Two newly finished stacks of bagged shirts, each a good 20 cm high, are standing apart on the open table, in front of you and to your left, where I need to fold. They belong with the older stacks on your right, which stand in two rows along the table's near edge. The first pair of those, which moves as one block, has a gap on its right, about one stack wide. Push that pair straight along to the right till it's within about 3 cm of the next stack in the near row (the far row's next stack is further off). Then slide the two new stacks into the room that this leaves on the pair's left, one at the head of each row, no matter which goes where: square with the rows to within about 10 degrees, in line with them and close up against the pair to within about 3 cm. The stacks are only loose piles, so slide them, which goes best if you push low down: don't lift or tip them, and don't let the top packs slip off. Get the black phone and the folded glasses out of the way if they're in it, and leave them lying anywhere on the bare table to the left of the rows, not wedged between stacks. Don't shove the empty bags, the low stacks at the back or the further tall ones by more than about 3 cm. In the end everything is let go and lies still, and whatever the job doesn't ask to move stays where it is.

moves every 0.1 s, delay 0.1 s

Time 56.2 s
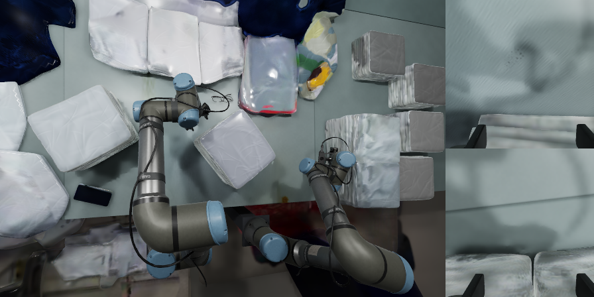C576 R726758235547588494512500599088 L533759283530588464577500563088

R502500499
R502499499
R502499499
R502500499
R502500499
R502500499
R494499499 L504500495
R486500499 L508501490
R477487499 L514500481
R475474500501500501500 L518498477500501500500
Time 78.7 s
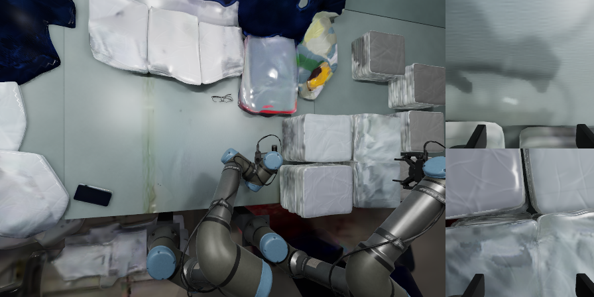C576 R737677229500600500512500599087 L636759232547588499502500600088

L502500422
L502500424500501500500
L511500437
L519500449
L524500471
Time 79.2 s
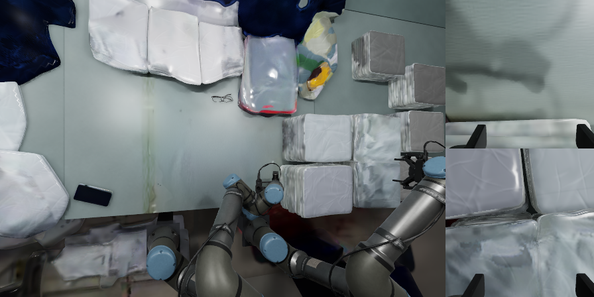C576 R737677229500600500512500599087 L640759201547588498503501600088

L522501484
L513501497
L505502499
L500502501
L500502502
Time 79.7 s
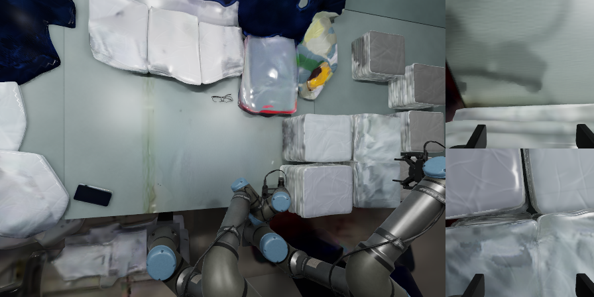C576 R737677229500600500512500599087 L645759196547588498503500600088

L500501502
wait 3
L501500500
L502500500
L503500500
L503500499
L503501499
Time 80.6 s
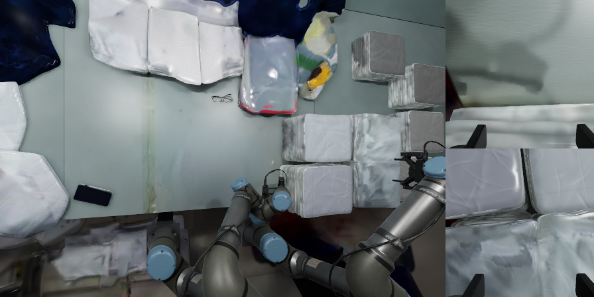C576 R737677229500600500512500599087 L646759197547588499502500600088

L503501499
L502500500
L502500499
L502500499
L503500499
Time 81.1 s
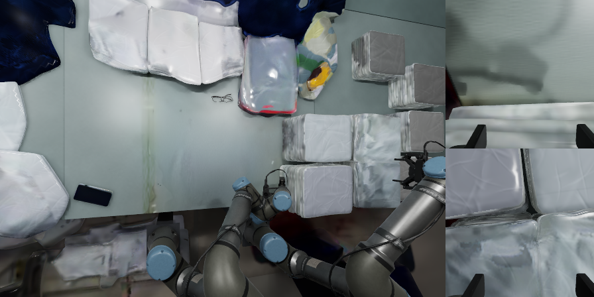C576 R737677229500600500512500599087 L647759197547588499502500600088

L503500499
L503501499
L503501499
L502501500
L503500500
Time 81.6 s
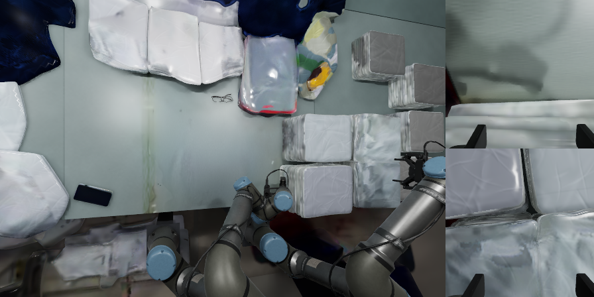C576 R737677229500600500512500599087 L648759197547588499502500600088

L503500499
L503500499
L503501499
L503500499
L504500499
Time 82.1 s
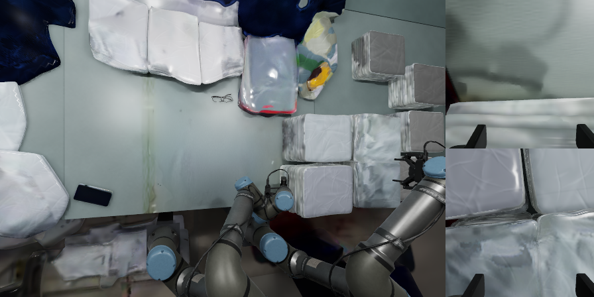C576 R737677229500600500512500599087 L649759197547588499502500600088

L503500499
L503500499
L503500499
L503500499
L504500499
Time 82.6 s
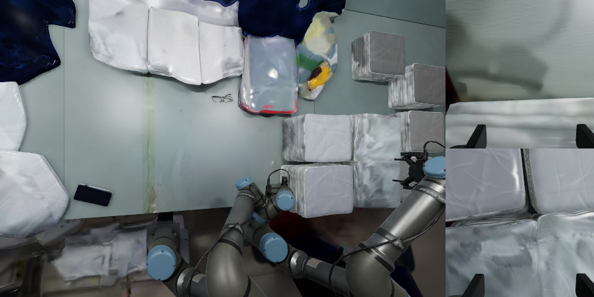C576 R737677229500600500512500599087 L650759197547588499502500600088

L503500499
L504500499
L503500499
L503500499
L503500499
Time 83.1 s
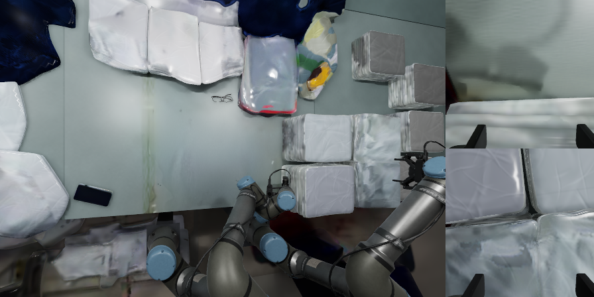C576 R737677229500600500512500599087 L652759197547588499502500600088

L503500499
L503500499
L503500499
L504500499
L503500499
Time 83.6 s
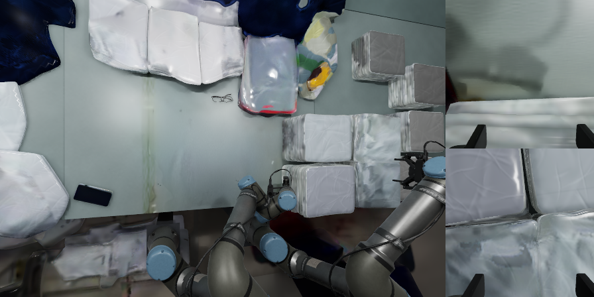C576 R737677229500600500512500599087 L653759197547588499502500600088

L503501498
L503501498
L504501499
L503500499
L503500499
